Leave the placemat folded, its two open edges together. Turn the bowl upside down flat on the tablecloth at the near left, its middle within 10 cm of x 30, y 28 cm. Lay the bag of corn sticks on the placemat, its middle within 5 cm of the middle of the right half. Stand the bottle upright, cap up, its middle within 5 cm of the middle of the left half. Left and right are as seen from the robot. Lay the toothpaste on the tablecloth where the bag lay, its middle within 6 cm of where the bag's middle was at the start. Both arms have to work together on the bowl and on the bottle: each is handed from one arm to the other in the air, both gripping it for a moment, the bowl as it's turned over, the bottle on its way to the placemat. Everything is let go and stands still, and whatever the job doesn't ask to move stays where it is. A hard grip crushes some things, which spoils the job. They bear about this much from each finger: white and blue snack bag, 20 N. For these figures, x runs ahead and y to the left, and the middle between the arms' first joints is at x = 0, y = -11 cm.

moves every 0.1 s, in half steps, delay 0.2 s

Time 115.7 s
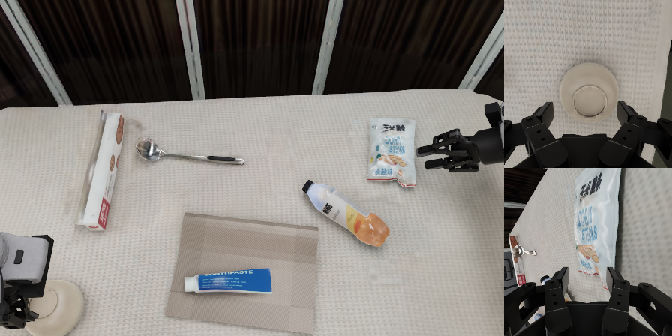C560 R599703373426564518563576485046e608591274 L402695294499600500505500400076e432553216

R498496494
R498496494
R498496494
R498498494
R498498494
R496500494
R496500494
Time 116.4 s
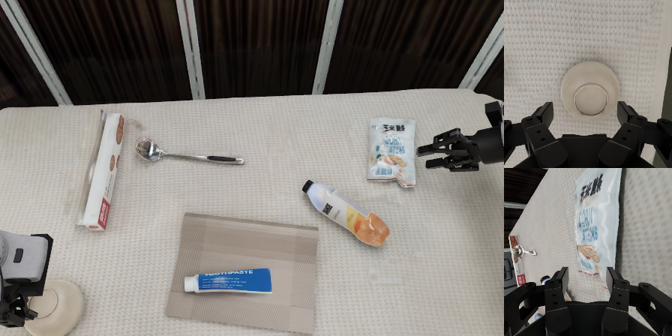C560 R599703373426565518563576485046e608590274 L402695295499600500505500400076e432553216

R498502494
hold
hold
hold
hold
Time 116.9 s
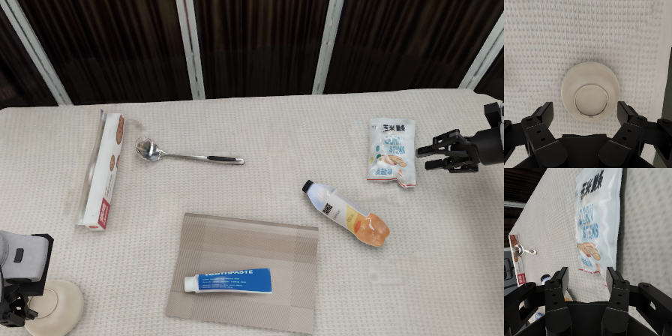C560 R599703372426565518563576485046e608590274 L402695295499600500505500400076e432553216

L512498505500500498460
L521496511502500498460
L547492525504500498460
L570488536506500496460
L570488536506500496462
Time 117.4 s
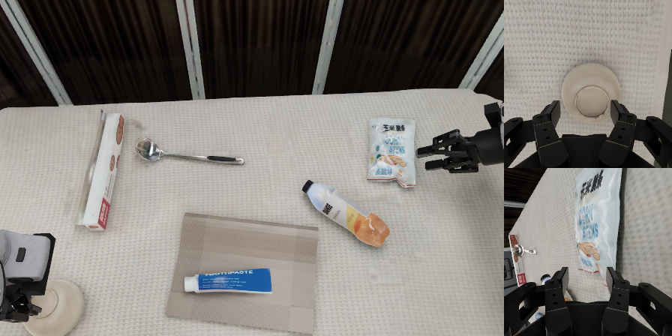C560 R599703372426565518563576485046e608590274 L403695296499600500505500400052e432553216

L578486539506502496471
L580484541506502494483
L584480543508500494500
L568482536506500494500
L568482536506500496500
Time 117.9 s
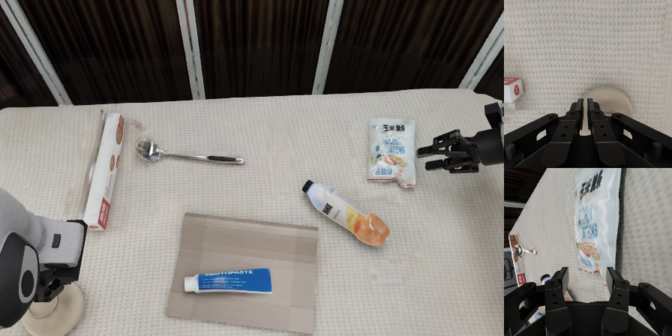C560 R599703372426565518563576485046e608590274 L416694303499600503502503400007e434553218

L572482538506500494500
L580482545508500494500
L566486536506500494500
L568490538506500496500
L570492540504500496500
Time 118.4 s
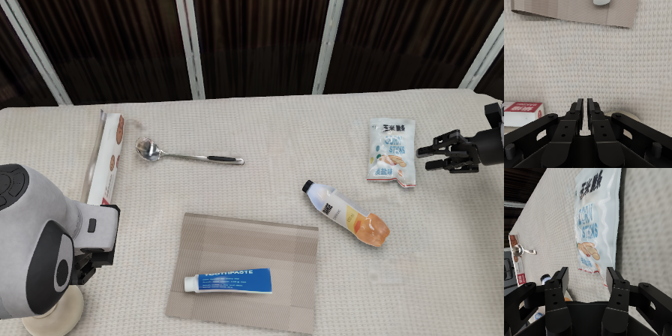C560 R599703372426565518563576485046e608590274 L430691310501600508500508400007e436552219

L577492547506500496500
L564496540
L566498542504500496500
L568500544
L577498551504500496500
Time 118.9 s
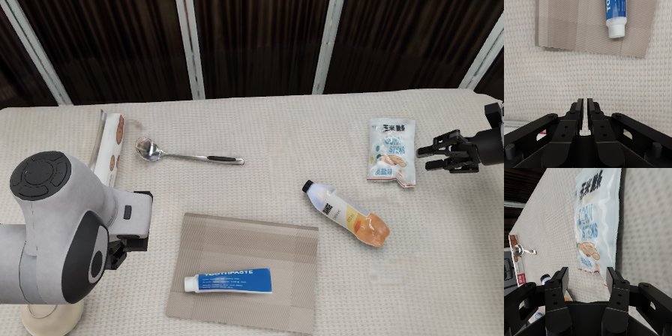C560 R599703372426565518563576485046e608590274 L444688317502599512498512401007e439553221

L564500544
L568500544504500496500
L569502546504500496500
L577500551506500496500
L564500542504500496500
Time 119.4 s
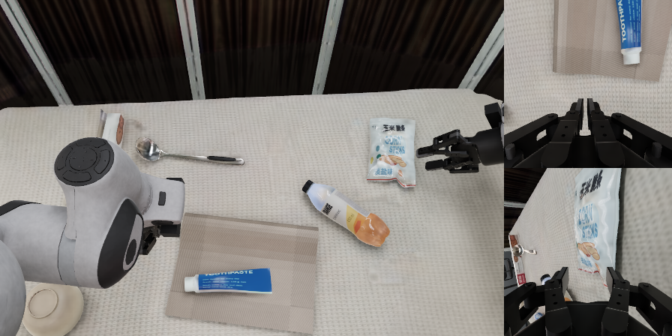C560 R599703372426565518563576485046e608590274 L456688323503599515497515401007e442553226

L568502544504500496500
L571502546504500496500
L579502553506500494500
L566502544504500496500
L567504546504500496500
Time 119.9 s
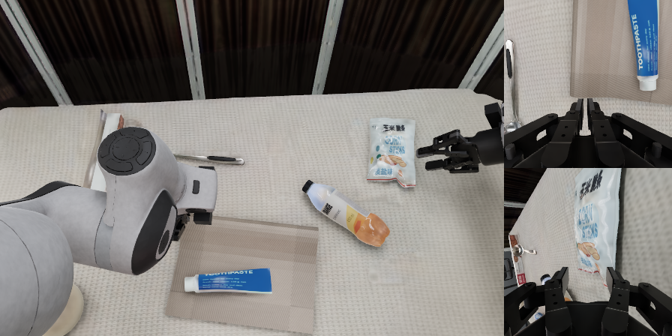C560 R599703372426565518563576485046e608590274 L471687331505598519495520402007e446555232

L569506548504500496500
L577504553506500496500
L563504546
L565506548504500498500
L567506550506502498500
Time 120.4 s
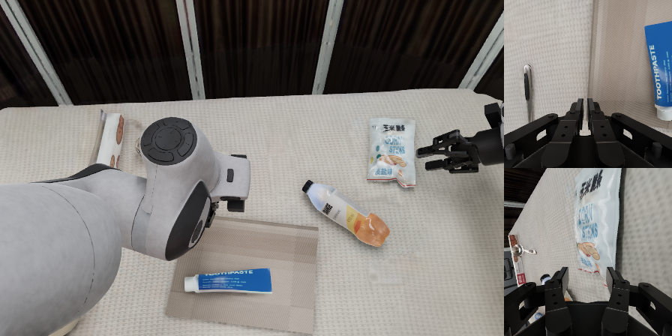C560 R599703372426565518563576485046e608590274 L483688337507597522494523403007e451557238

L575506556508502498500
L559506548506502500500
L563508550506502500500
L565510552506502500500
L575508558508502498500
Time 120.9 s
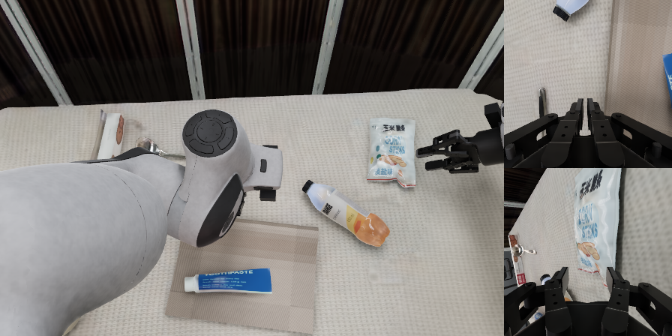C560 R599703372426565518563576485046e608590274 L496689344508596525493526404007e456560245

L559506550506502498500
L563508552506502500500
L565510554506502500500
L573510560508502500500
L559508552506502500500
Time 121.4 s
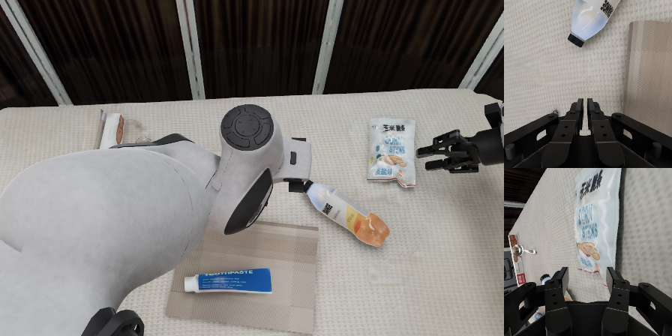C560 R599703372426565518563576485046e608590274 L509691351510595528492529405007e462565251

L561510556508502500500
L563512558508502500500
L568510564510502501500
L555508555508502500500
L559510558508502500500
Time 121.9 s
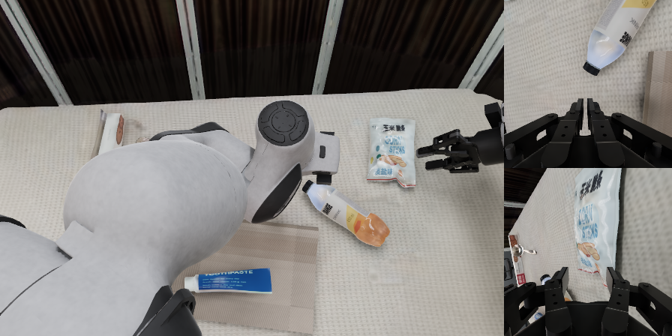C560 R599703372426565518563576485046e608590274 L523693358512594531490532406007e468571257

L563510560508500500500
L570510564508500500500
L557508555508500500500
L559510558508502500500
L561512560508502502500
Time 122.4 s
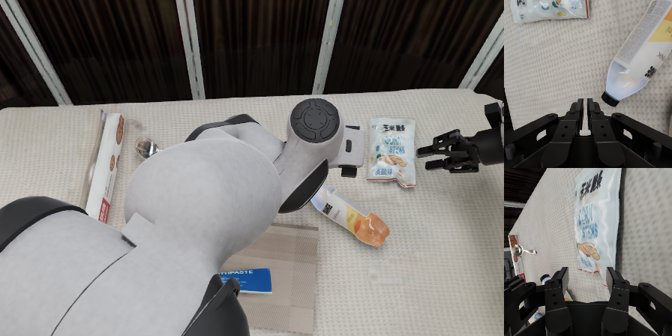C560 R599703372426565518563576485046e608590274 L538696365514593535489537408007e476579262

L568512564508502502500
L555508557506500502500
L559510558508500502500
L560510562508500502500
L562508562508500502500
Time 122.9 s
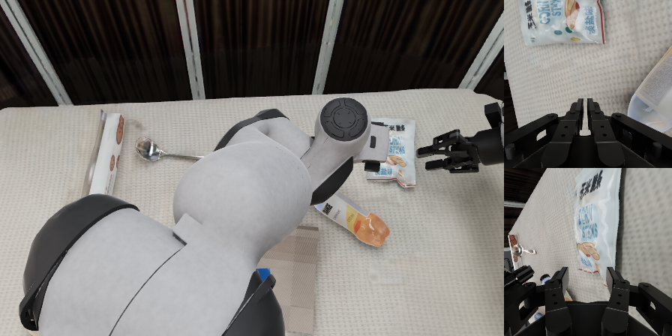C560 R599703372426565518563576485046e608590274 L549700371516591538487540409007e482588266

L555506557508500502500
L549504555506500502500
L537502550506500502500
L529498546
L524496541
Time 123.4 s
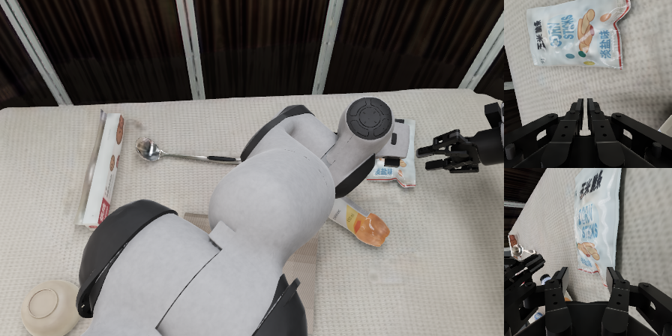C560 R599703372426565518563576485046e608590274 L561703377517590540486543411007e488598269

L518494537504498502500
L516492533
L510490529
L508490529504498502500
L508490527
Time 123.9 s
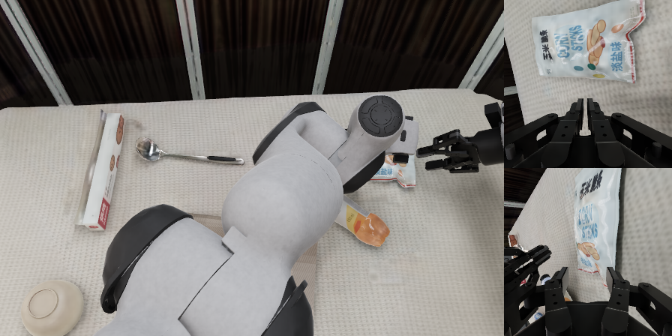C560 R599703372426565518563576485046e608590274 L566705381517589542486544411007e490605271

L508490527
L503488524
L499488522
L495486520
L491486517
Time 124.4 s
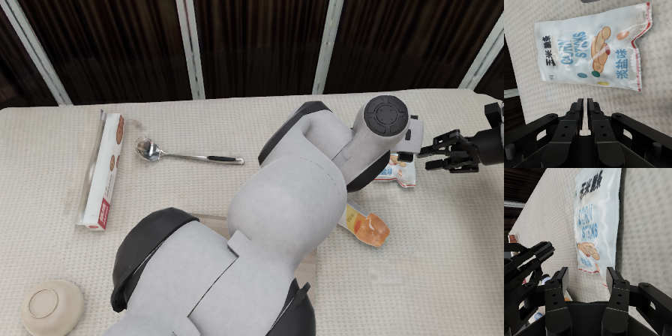C560 R599703372426565518563576485046e608590274 L569705383518589542486545412007e491609272

L491484517
L489484517
L491486516
L495492510
L498498504
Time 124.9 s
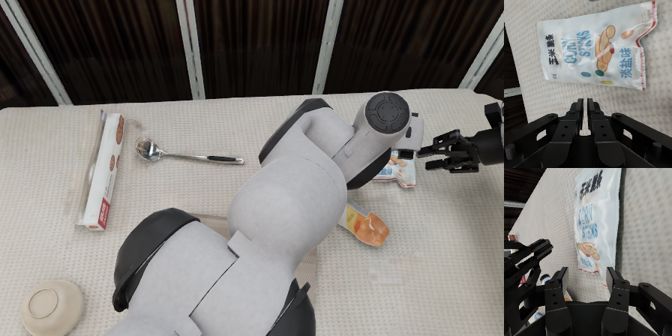C560 R599703372426565518563576485046e608590274 L568704384517589543486545412007e491609272

hold
hold
hold
hold
hold
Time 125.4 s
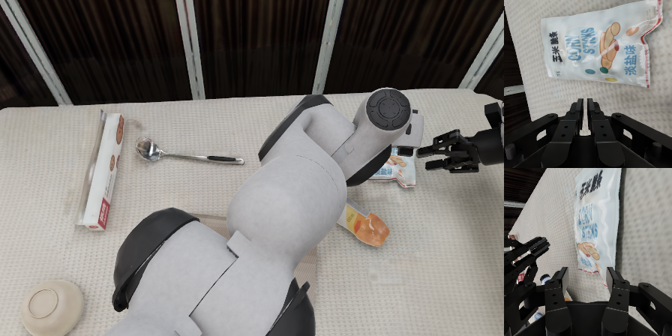C560 R599703372426565518563576485046e608590274 L568704385516589543486545412007e491610272

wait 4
R498504504500502500500 L500506502502502498500
R496510506500504500500 L500512506504504498500
R494522508500506500500 L499524510504506498500
R491532510500508500500 L499536514504508498500
R491542510500508500500 L497542514504506498500
R493542510500508502500 L499542512502506498500
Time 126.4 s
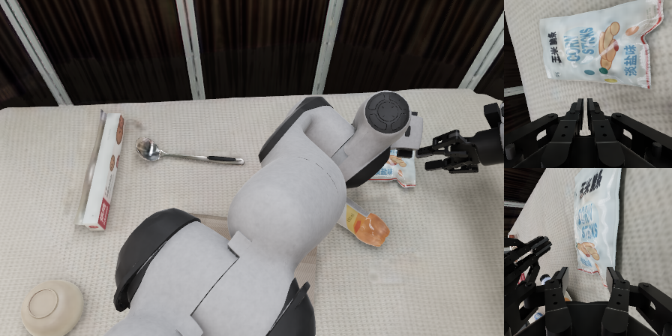C560 R599703372426565518563576485046e608590274 L568705385516588544485546413007e491611272

R496538508502506502500 L501536510502506498500
R497532510502506502500 L504528508502506498500
R499520514504506500500 L504514506502506498500
R501516514506504500500 L504510506
R501514516506504500500 L502510506
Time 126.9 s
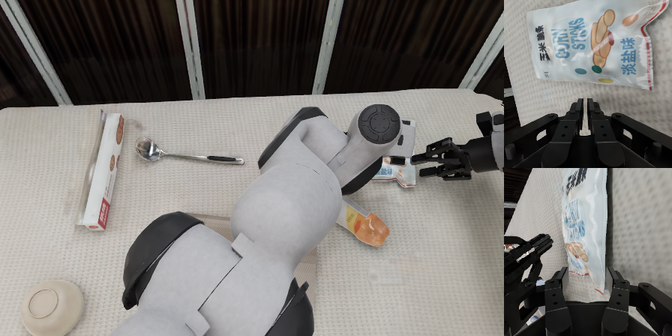C560 R598710371426565517563576482046e608593275 L567713386517588544485547413007e492616274

R501516514506504500500 L502514506
R499518514506504500500 L502518506
R499518514506504500500 L502514506
R499514514506504500500 L502510506
R499510514506504500500 L502504508
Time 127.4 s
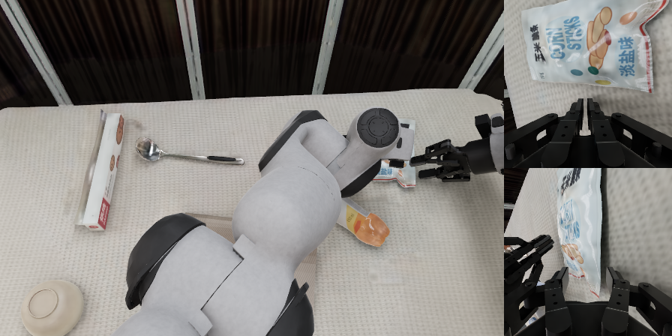C560 R598712371426565517563576482046e609594276 L567715386517588544485547413007e492617274

R499506514506504500500 L502500508
R499504514506504500500 L500500506
R499504512506502500500
R497502510
R498502506
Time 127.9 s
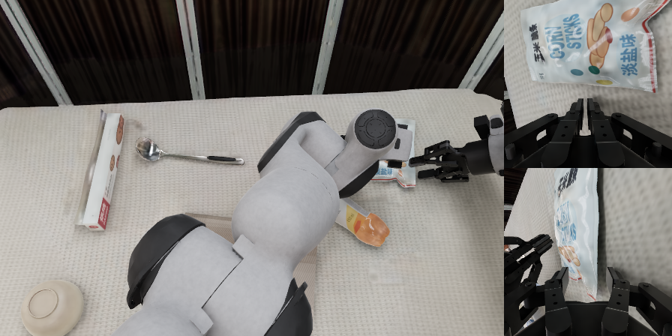C560 R598713372427565519563576482046e609595276 L567716387518588545483548414007e492619275

R498502504 L502500496
hold
hold
hold
hold
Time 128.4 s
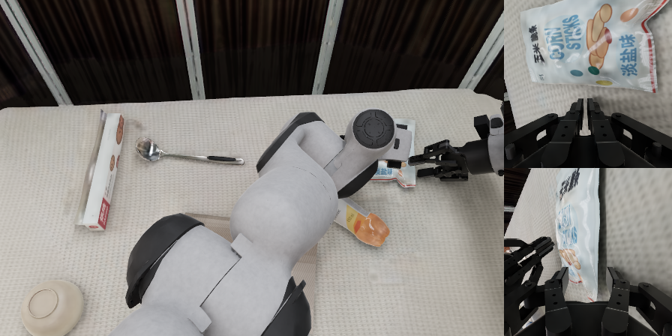C560 R598713373427565520563576483046e609595277 L568716387518588545483548414007e491619275

L500500500
L500502500
L500504500
L500506500
L500508500
L500508500
L500508500
L500506500
L502504502
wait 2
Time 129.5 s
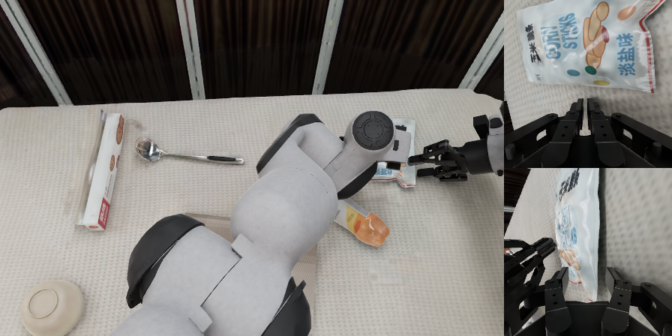C560 R598713373427565520563576483046e609596277 L567717387518588544483547414007e491619275

hold
L502500500
L504500500
R500502498 L512500499
L520500495
L533500492
L541500488
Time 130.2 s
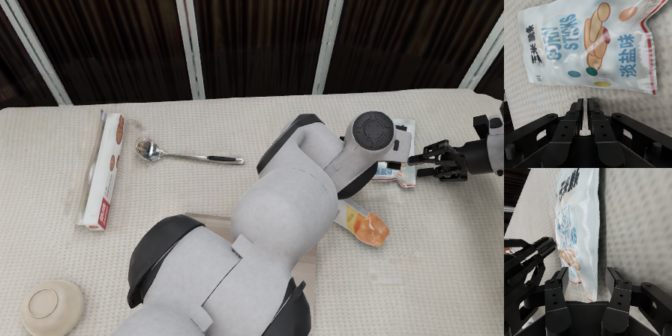C560 R598714373427565520563576483046e609596277 L568717387519587545483548414007e492620275

L533502490
L531502490
L527504492498494502500
L523504491498494502500
L520504493498494502500
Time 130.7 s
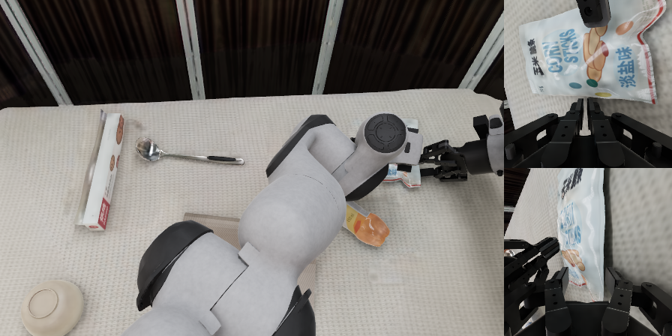C560 R598714373426565520563576483046e609596277 L575717386520587545481548415007e493624274

L521506491
L523506491
L523506489
L521506489
L515508491
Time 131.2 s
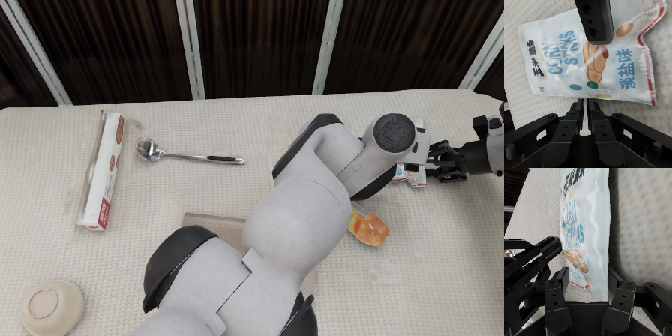C560 R598714373426565520562576483046e609596277 L577717386519587545481548414007e494626274

L509508490
L504508492
L502508492498494500500
L502508492498494500500
L502506492498494502500
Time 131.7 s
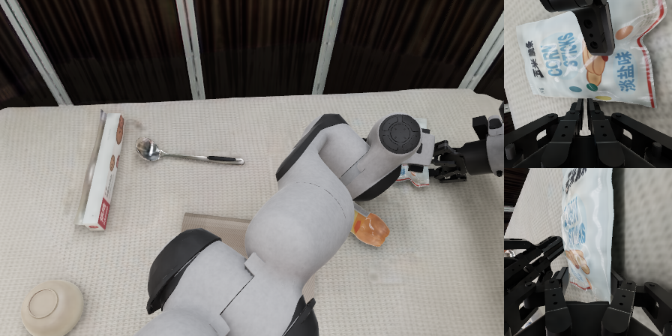C560 R598714373426565520562576483046e609596277 L579717385519587545481549415007e495628273

L502506492
L502506492
L502506492
L500506494
L498506496
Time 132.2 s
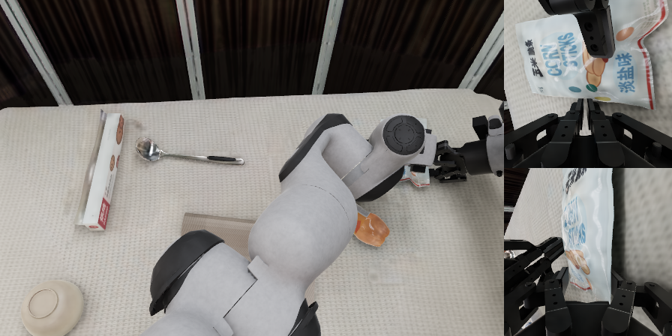C560 R598714373426565520562576483046e609596277 L580717385518587545483548414007e496628273

L498506496
L498506498
R498494500 L498504498
R496490500 L498504498
R492484504504500506492 L498504498
R488476505507498510492 L498504498
R483474509513494519492 L498504498
R477470513518492527500 L498504498
R475474517522492531500 L498504498
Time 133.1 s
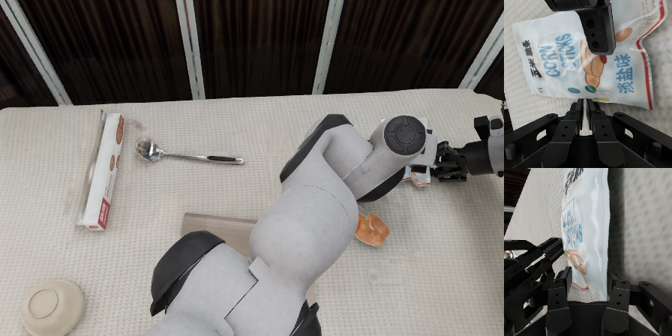C560 R598714373426564521562577484038e610596276 L580717385518587545484548414007e496628273

R475480523522492533500 L498504498
R477486523517494525500 L498504498
R481488523511496519500 L498504498
R485488523505498510500 L498504498
R487486519504498506500 L498504498
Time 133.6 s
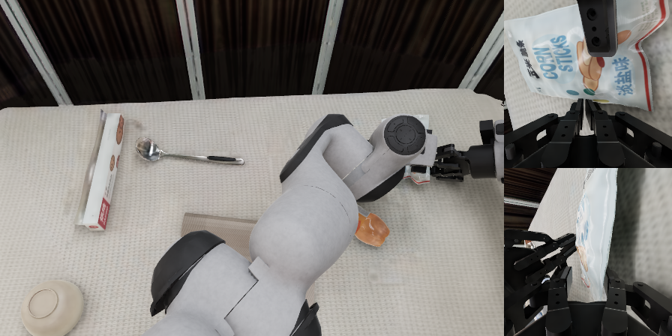C560 R596711373417550523551586496038e615600275 L580717385518587545484548414007e496628273

R489486517504500506478 L498504498
R489486515504500506478 L498504498
R491488516502500506479 L498504498
R489492511502498504495 L498506496
R492494508 L500504496
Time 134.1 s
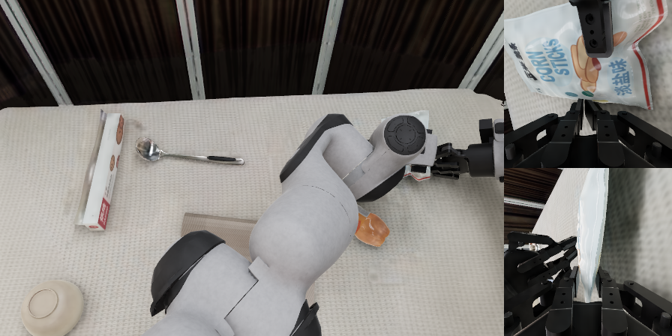C560 R596710374416549523549587497019e615602275 L580717385517587545484548414007e496628273

R492496506 L500504496
R494498504 L500502496
R496500504 L502502496
R496500502 L502502496
L502502494
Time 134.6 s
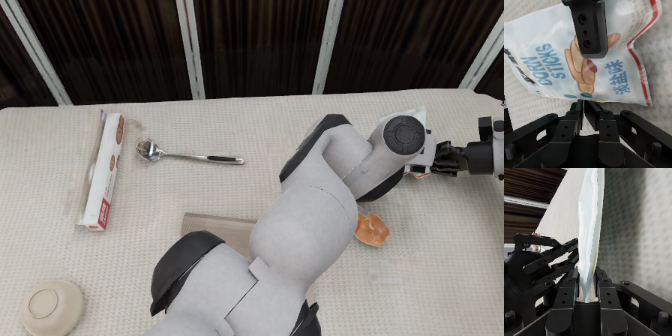C560 R595710375415547523548588498016e616603276 L579717385517587545483548414007e496628273

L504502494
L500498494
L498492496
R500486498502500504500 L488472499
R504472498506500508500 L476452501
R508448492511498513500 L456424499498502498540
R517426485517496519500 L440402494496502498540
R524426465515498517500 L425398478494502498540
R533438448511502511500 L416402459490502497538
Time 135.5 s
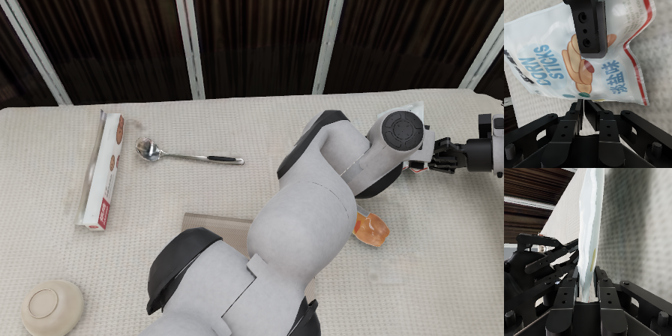C560 R593704377412540524542591502016e616602275 L576712387517587546485548414019e494622273

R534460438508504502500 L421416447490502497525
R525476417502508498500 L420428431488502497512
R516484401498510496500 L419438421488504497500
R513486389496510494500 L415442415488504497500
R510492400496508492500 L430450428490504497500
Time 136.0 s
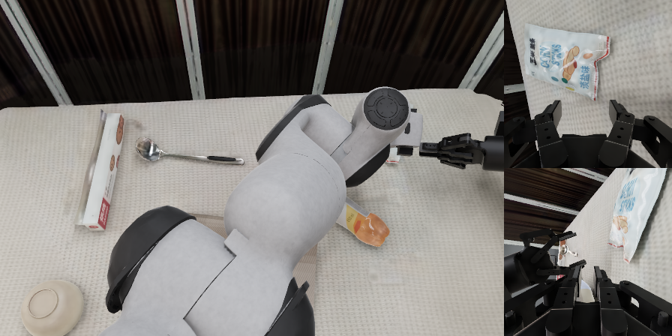C560 R597695373409531528534594508016e619599270 L566701383516589542488544411057e490605271

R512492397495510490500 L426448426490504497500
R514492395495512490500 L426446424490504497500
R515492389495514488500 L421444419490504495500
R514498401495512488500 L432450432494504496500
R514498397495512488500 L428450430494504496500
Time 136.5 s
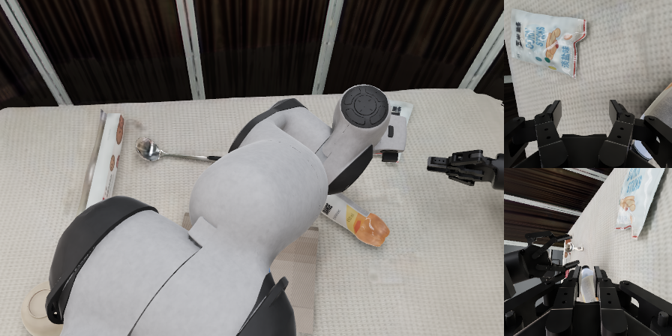C560 R598691361410529532532594507016e619590263 L555697372516592536491537408057e484590266

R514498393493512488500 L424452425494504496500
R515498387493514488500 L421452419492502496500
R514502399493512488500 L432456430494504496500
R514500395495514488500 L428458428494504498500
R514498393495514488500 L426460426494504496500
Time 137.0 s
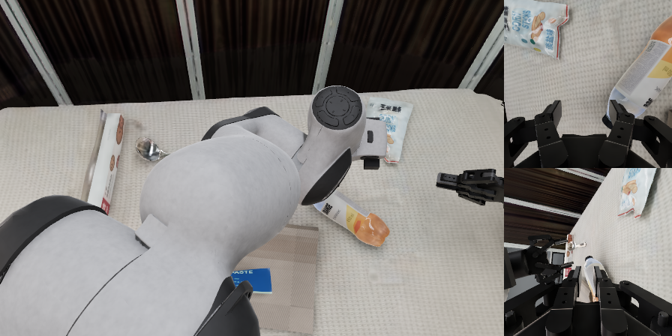C560 R599688349412528537532594505016e617581255 L543693363517594530494531405057e476579261

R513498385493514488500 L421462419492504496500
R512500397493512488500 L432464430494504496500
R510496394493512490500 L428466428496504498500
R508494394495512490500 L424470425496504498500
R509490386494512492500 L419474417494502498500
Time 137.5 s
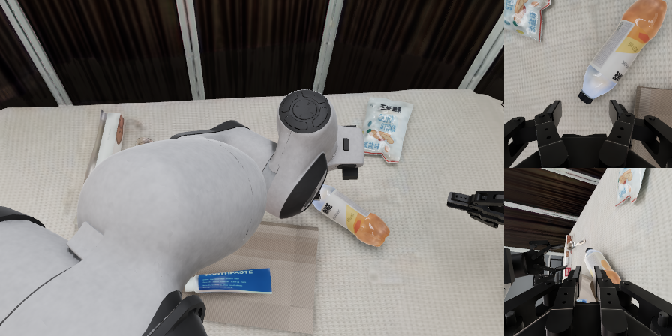C560 R601686337415530543534594502016e613574248 L532690353518596524497525403057e468570256

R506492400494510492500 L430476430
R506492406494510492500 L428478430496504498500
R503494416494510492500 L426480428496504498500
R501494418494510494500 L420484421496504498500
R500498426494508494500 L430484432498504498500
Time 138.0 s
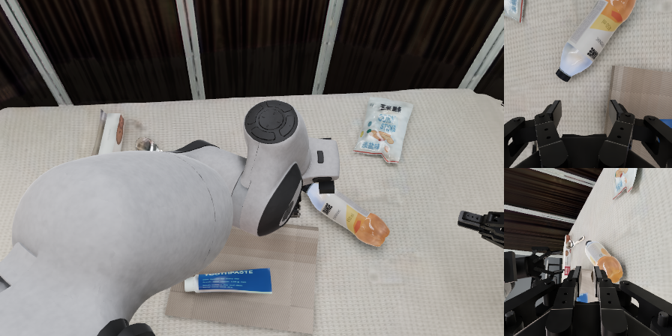C560 R602684326417531547535594500016e609568243 L522690342518597518500518402057e462564250

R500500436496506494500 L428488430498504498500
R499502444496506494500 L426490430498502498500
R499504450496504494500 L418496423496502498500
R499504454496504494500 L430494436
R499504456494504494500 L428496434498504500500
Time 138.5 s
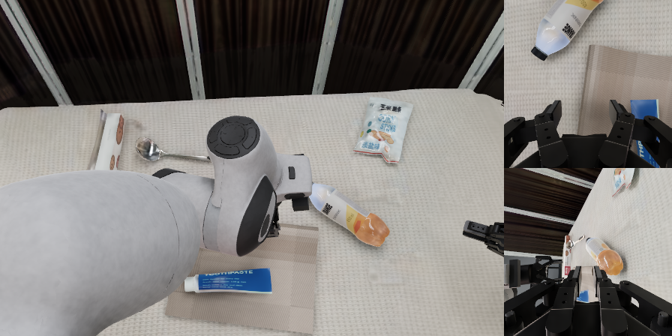C560 R603683321419531549536593499016e606566240 L511692332520597512503512401057e457560244

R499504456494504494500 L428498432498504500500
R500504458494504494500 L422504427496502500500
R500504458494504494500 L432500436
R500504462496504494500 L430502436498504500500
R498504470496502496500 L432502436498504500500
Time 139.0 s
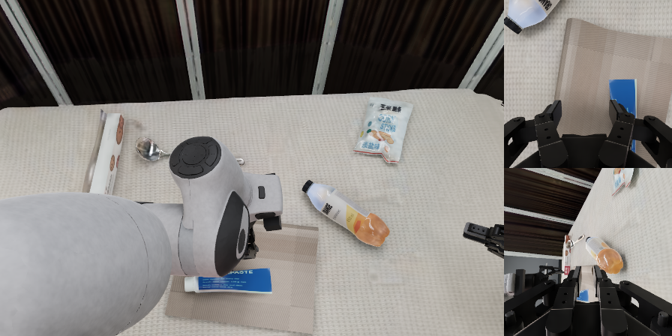C560 R603683319419532549536593498016e605565239 L498696321521598506506505400057e454558239

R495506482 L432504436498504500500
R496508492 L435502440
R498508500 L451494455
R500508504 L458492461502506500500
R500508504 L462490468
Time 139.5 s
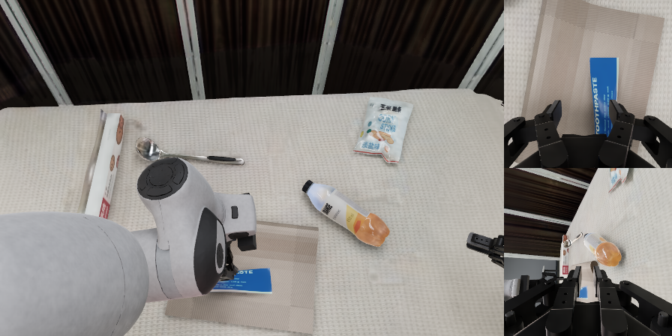C560 R603683315421534551537593497016e602563237 L490700313522598502507501400057e452557237

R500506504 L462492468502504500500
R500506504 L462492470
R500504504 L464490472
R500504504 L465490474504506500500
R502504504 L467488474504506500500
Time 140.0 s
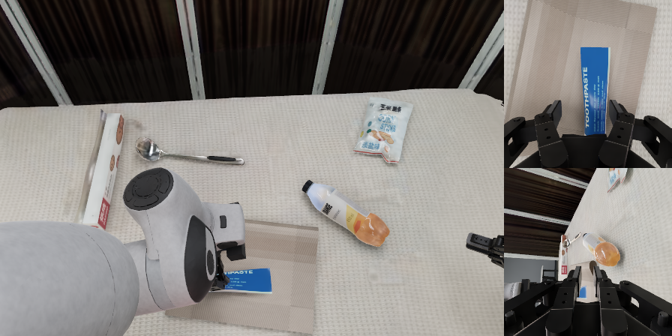C560 R602683315421535550538592496016e602563238 L486701309522597501509499400057e451556236

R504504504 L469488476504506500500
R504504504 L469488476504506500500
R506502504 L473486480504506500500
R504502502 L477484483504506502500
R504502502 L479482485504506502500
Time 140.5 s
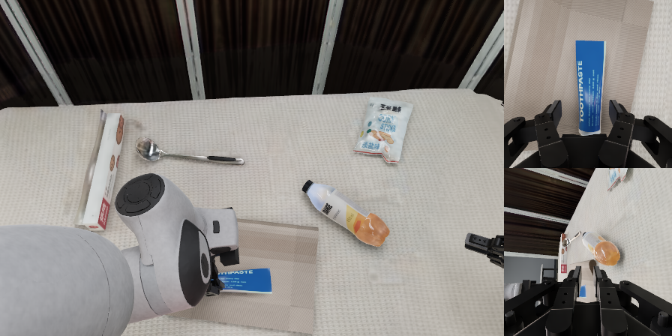C560 R602683315420535550538592497016e602563238 L484703307523597500509498400057e450556235

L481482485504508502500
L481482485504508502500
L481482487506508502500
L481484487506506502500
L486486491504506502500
